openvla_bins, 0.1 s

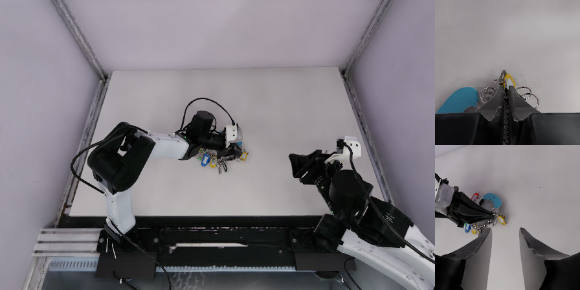R 228 34 672, -21 -72 66, 92 8 38, 26. L 79 19 885, 94 14 32, 1 90 -43, 2. Camera 853, -3 -49 -87

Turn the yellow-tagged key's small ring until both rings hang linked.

130 128 127 129 131 125 77 128 128 129 128 128 128 0
